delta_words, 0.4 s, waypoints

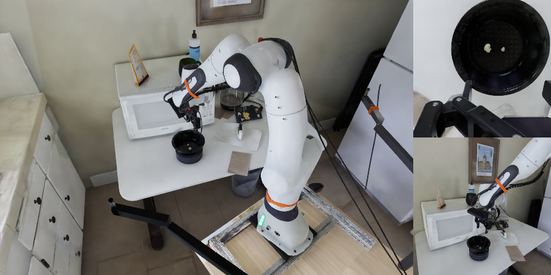R -76 867 1025, -2 100 1, -45 -2 89, 88. Camera 1059, 0 68 74, 100 0 0

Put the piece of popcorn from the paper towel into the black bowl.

R right 12 up 1 near 9 tipnear 1 ccw 1 tipright 2 close 1
